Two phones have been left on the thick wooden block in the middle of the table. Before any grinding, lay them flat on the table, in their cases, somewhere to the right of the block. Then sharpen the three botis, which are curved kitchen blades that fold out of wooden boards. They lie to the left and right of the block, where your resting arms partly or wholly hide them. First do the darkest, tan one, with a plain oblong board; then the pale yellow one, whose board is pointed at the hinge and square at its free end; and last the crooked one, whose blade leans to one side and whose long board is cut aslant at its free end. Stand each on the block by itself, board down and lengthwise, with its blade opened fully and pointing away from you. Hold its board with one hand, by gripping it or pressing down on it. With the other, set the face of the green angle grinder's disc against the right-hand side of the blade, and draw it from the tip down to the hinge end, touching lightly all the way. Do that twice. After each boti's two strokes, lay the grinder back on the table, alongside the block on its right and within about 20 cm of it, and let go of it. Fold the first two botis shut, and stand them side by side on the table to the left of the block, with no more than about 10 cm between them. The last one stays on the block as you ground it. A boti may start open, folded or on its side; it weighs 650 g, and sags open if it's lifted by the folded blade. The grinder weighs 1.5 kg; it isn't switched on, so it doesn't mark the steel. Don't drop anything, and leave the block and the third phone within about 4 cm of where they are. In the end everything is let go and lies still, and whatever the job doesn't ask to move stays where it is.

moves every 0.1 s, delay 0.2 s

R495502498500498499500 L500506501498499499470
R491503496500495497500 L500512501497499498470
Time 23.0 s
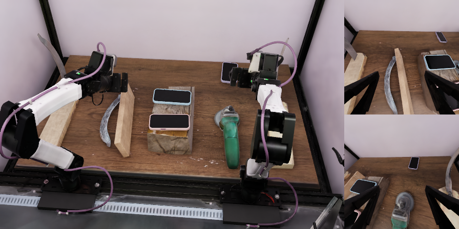C544 R567704506476546586597521515089 L451708500519559578598490484088

R481507492500490494500 L501527503493497495480
R474509488500485492500 L501541504490496492500
R474508487501485492500 L502539506491495491500
R472506486501483491500 L503538507491495489500
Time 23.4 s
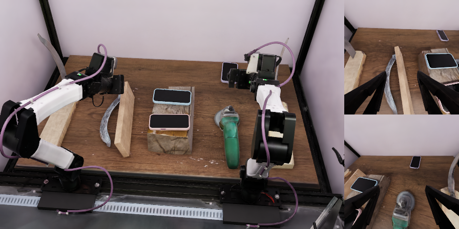C544 R565706505474547584596519519089 L451712500518562576598489485059

R471505485502482491500 L505535508492495488500
R469506485502481490500 L505536510492495487500
R468507484502480490500 L505540509491494487500
R467508484501480490500 L506541509491494487500
